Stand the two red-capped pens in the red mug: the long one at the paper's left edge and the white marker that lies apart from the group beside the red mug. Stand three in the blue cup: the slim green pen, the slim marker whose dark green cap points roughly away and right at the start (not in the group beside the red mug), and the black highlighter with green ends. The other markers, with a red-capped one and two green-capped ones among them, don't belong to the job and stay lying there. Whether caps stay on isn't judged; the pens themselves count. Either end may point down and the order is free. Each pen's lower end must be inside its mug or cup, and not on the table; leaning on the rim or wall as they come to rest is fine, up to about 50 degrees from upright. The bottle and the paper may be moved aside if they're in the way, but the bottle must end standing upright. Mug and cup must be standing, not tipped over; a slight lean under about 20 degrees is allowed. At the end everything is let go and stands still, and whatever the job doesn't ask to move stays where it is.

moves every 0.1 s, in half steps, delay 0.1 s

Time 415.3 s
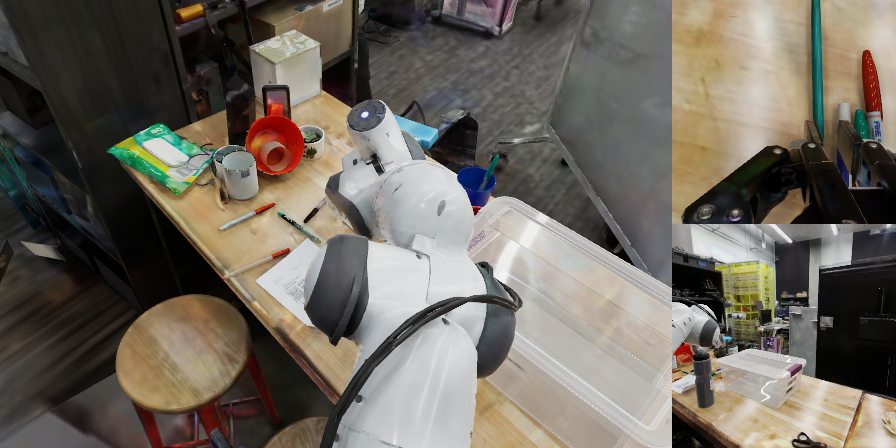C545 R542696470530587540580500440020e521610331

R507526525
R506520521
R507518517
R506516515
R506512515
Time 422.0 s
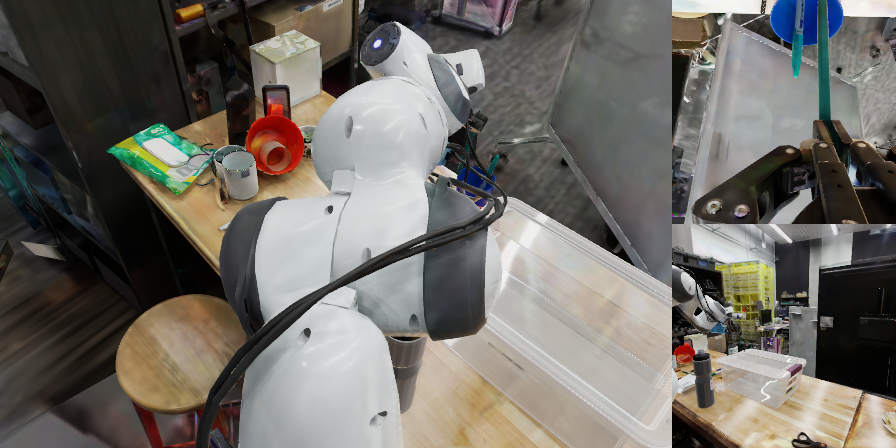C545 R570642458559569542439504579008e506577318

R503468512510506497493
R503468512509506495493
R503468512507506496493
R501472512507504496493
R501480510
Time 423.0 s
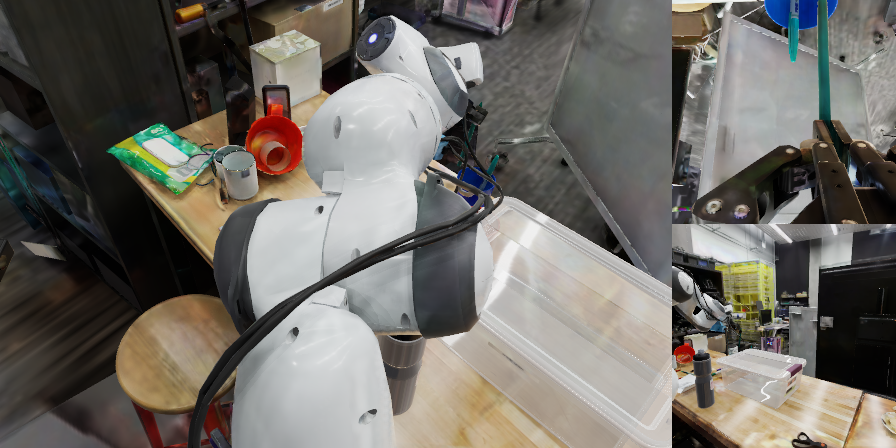C545 R570638460561566543441502581008e505578319

hold
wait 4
R512502507
R525506516
R542522532
R554540545
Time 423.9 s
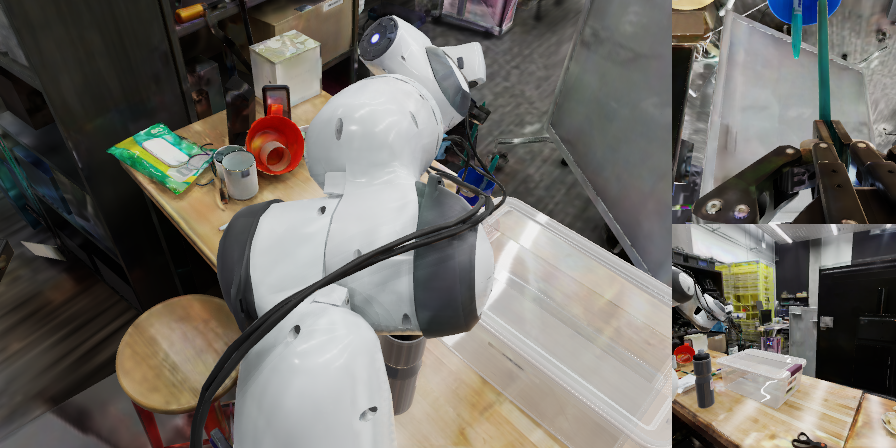C545 R573638460562566542442502582008e507581320

R546574545
R537600542498494501493
R518616532498494501493
R503620526499494502493
R497614519501494504493
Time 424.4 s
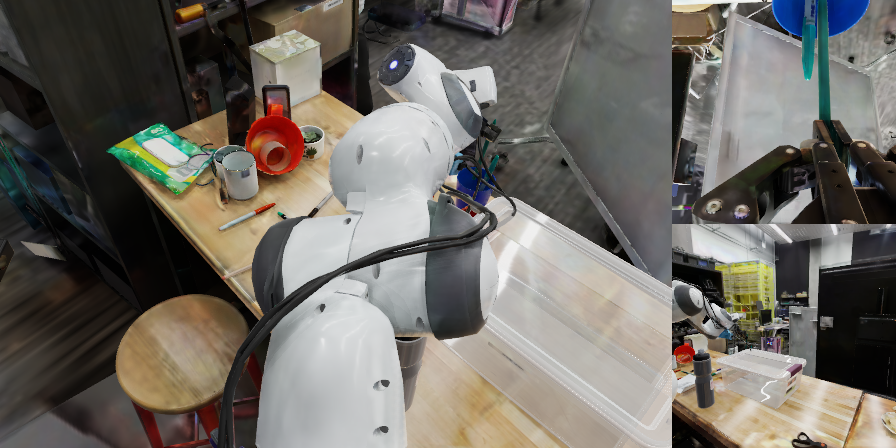C545 R580656465563566541442504582008e511591326

R496604516503496503493
R499576513505498503493
R503554510
R501526510
R500506508
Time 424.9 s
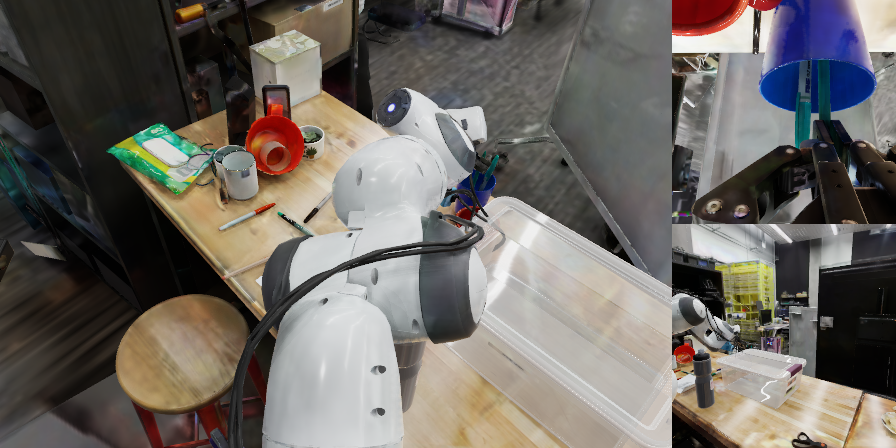C545 R580672466562567541442504581008e511600330

R500496508
R500494506
R500496506
R499498504
hold
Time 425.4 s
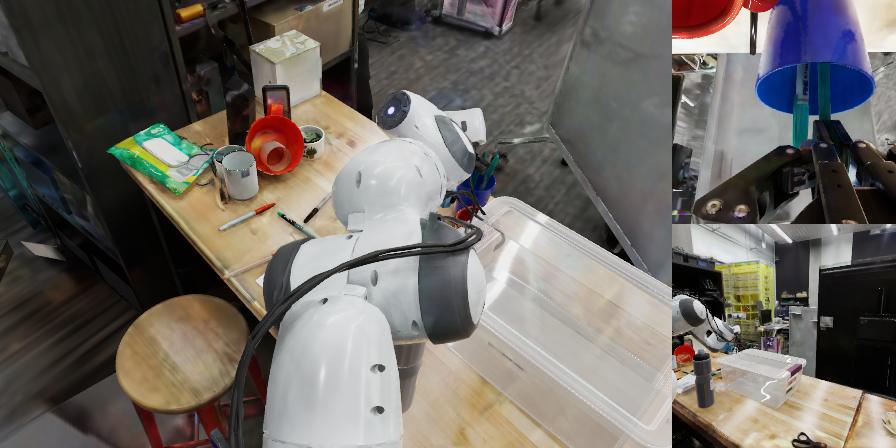C545 R580672466562567542442503581008e511601330

hold
hold
hold
hold
hold
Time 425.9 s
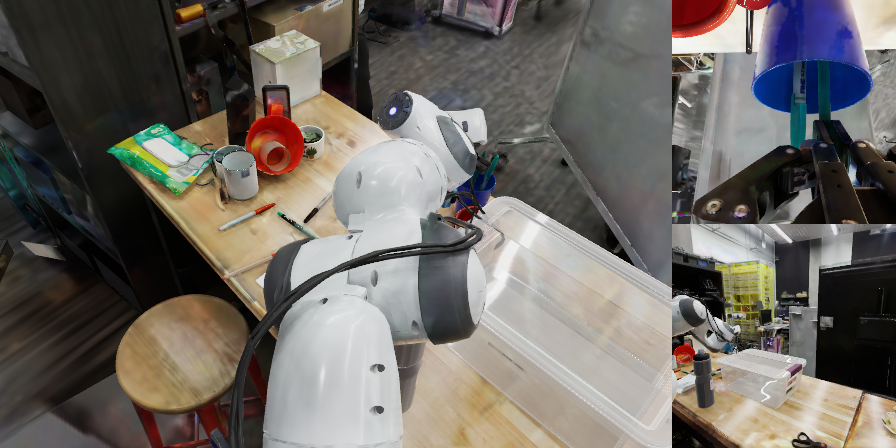C545 R580672467561567543441502581008e511601330

hold
hold
R499500498500498500518
R499500498500498500518
R499500498500500500518
R499502496498500501505
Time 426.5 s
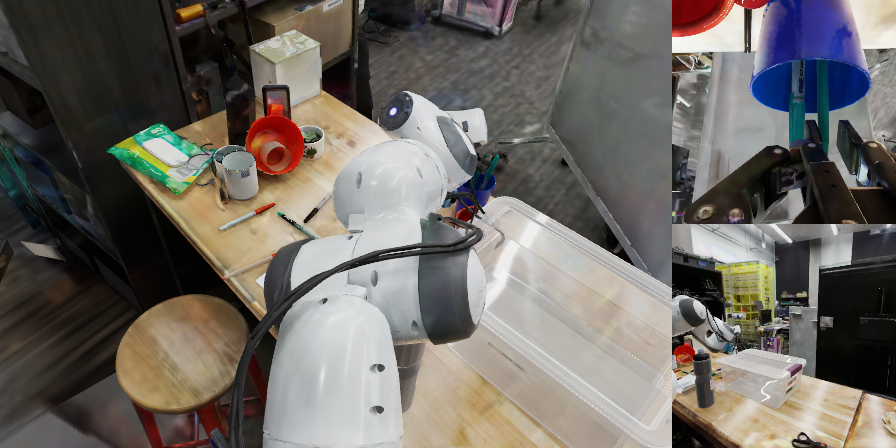C545 R580671467561566543441501581025e511601330

R491490490
R484480486
R461466474501506512500
R442454458503510526500
R410452438508522550500
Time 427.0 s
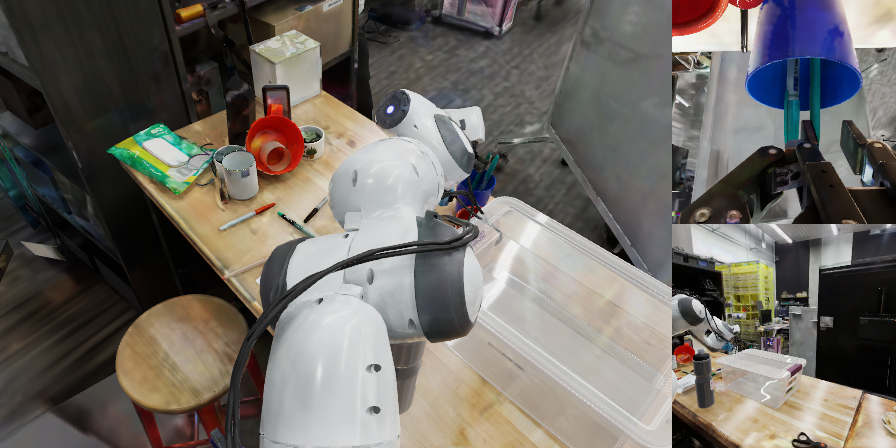C545 R577669467559567544442499581025e510597328

R382456421509530568500
R356470410510536580500
R340482406509540585500
R336500407508542587508
R335512410506544586508
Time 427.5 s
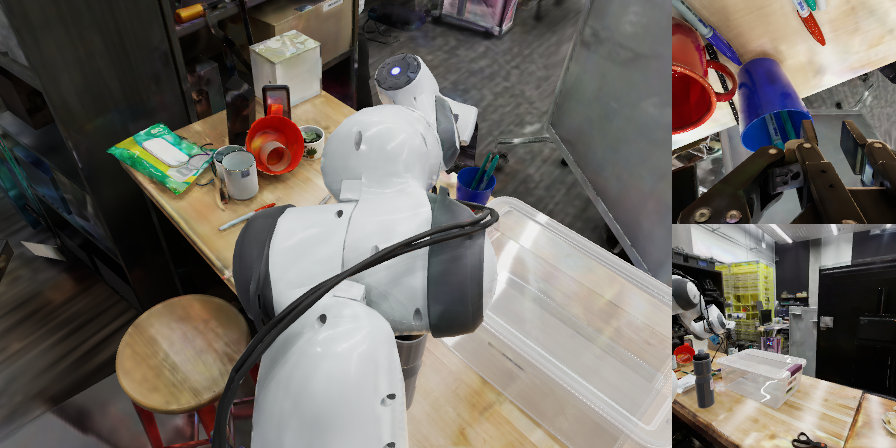C545 R554664457532585541470468590026e508581320

R339522415503546584507
R342528420501546583500
R344532426498546582500
R348532433498546580500
R355532441497548578500
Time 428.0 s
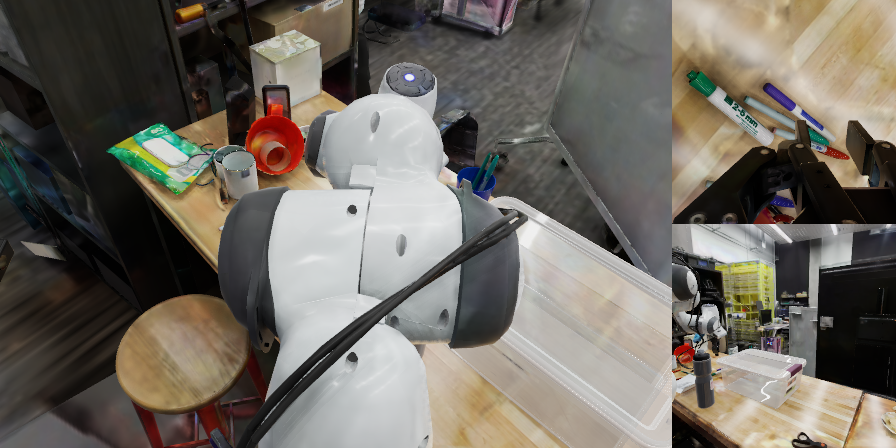C545 R524673445494592538518463591033e509572313

R360534446497548576500
R370534454494546574500
R378534460492542573500
R401526472493536564500
R421522487495530555500
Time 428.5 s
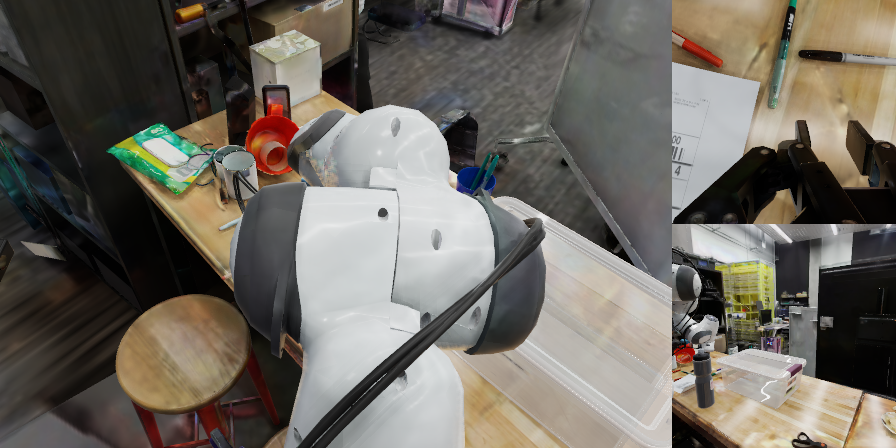C545 R501683437462583542559487580033e512571312

R446514499497520540500
R462508507500512529500
R474496510503504518500
R479486512505500509500
R482478516505496505500
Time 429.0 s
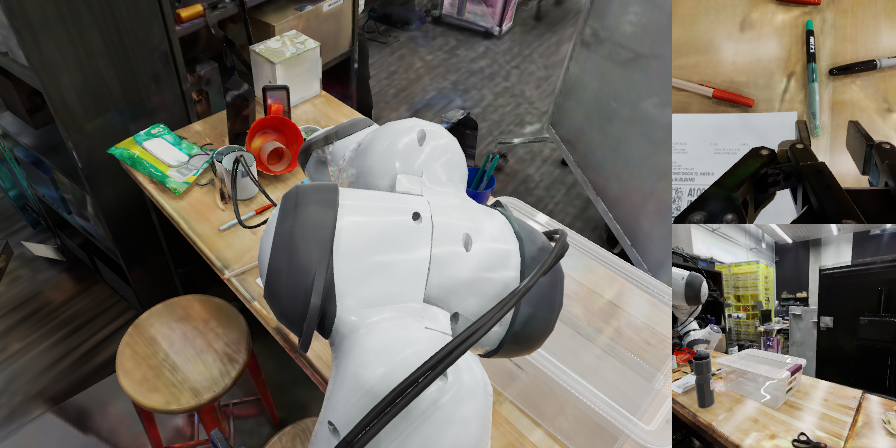C545 R496688435453577544569502572033e516573313

R482474516505496505500
R482474516505496505500
R482476516505496505500
R485478513505496503500
R492486509
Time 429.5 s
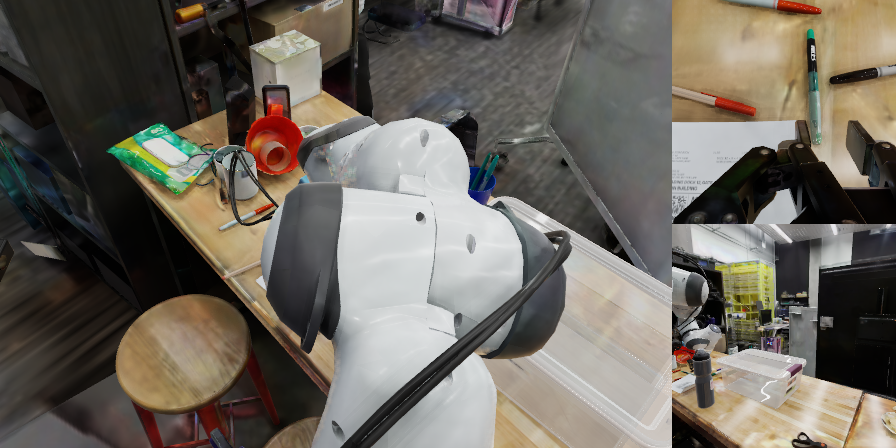C545 R494686437452575545569501573033e517573313

R497494503
hold
hold
hold
hold
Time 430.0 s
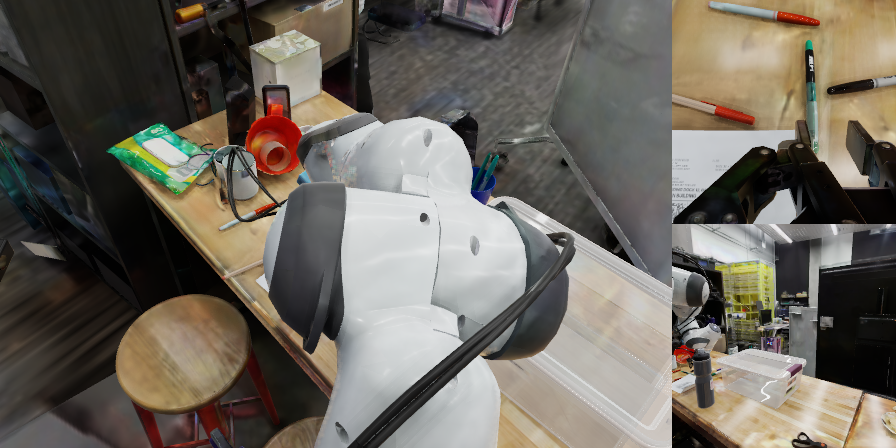C545 R494685437451575545568501573033e517573313

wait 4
R494516508
R486530516
R478546525
R474552532
R475550536
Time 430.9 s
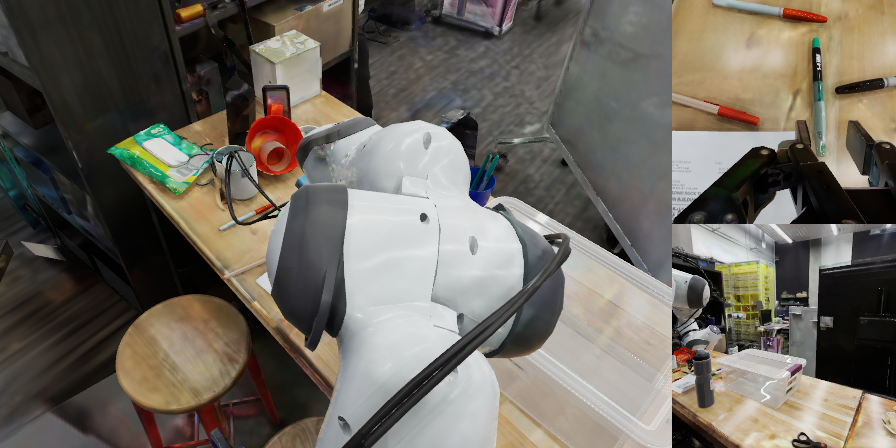C545 R491689438449574544567502574033e517576315

R479542535
R484534532
R489526528
R493520525
R494516523
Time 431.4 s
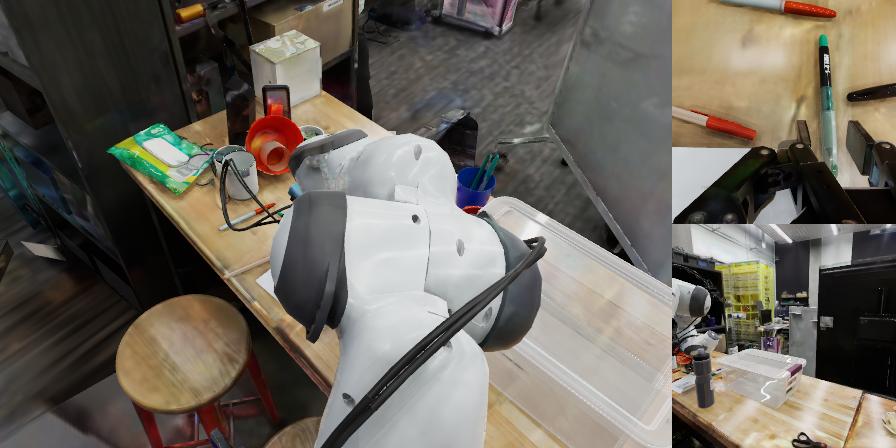C545 R487696442449574544567503574033e517582320

R493514521
R493516519
R493518519
R496514516
R498510513
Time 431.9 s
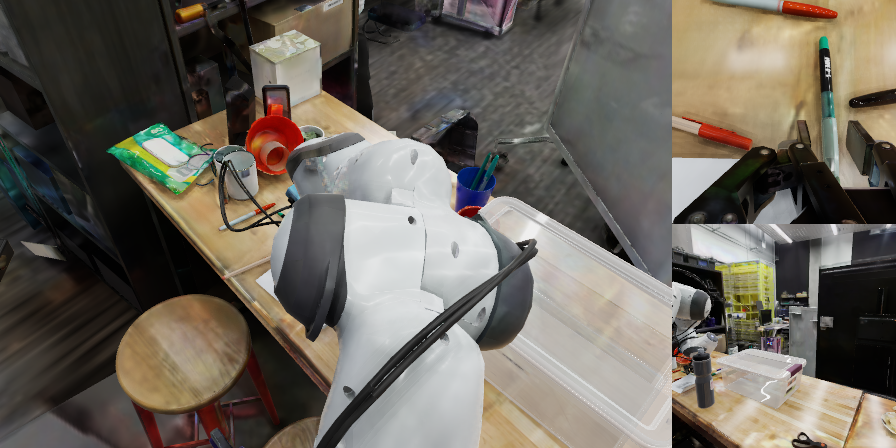C545 R486698443449574544567503574033e516584321

R501506512
R503504510
R503504510
R503504510
R500504508
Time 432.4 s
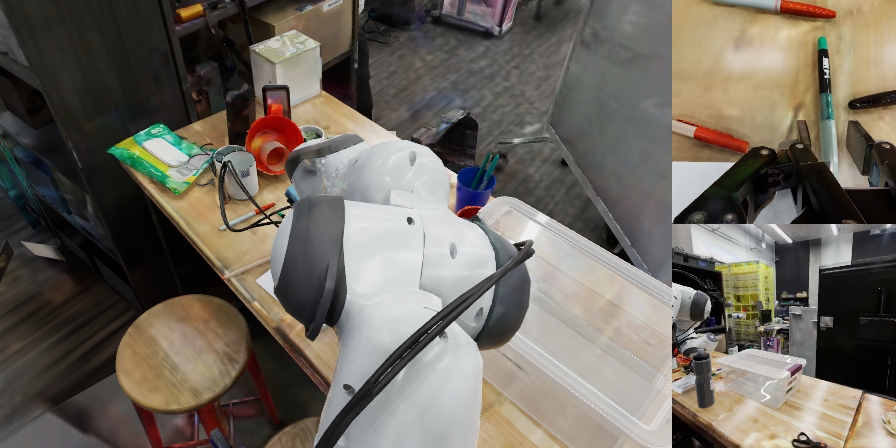C545 R486698444450574544568502574033e516585322

R499504504
R501504502
hold
hold
hold
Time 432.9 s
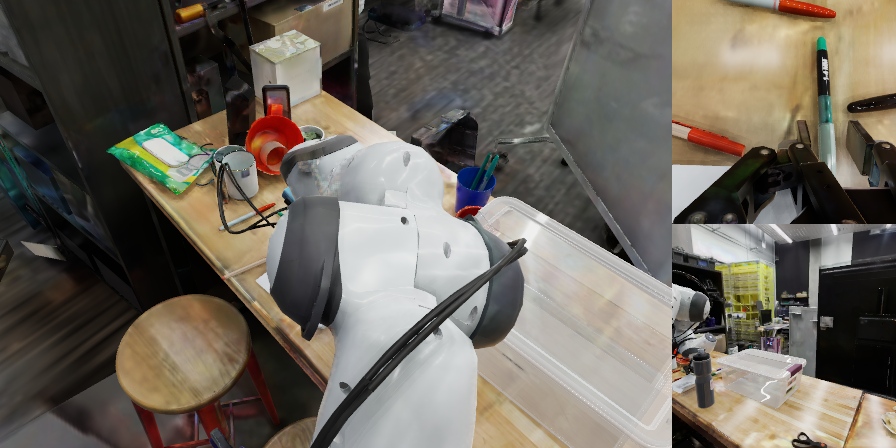C545 R486699445451575545567500574033e515585322

hold
hold
hold
R499498498499500502467
R499498498501500502467
